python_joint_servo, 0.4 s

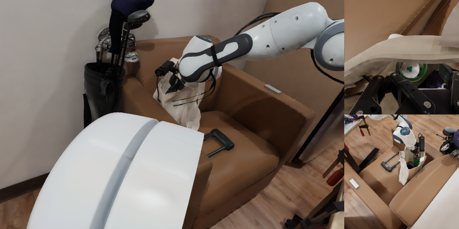R joints 5 83 4 -48 15 148 145, 823 123 -42, 30 23 -93, 48 -88 -7, 69. Camera 279 680 482, 53 -60 -60, -70 -71 9
arm.servo_j([0.087, 1.440, 0.061, -0.840, 0.270, 2.591, 2.535])
arm.gripper.move(0.069)

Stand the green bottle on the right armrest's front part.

arm.servo_j([0.093, 1.463, 0.054, -0.819, 0.266, 2.592, 2.542])
arm.gripper.move(0.025)
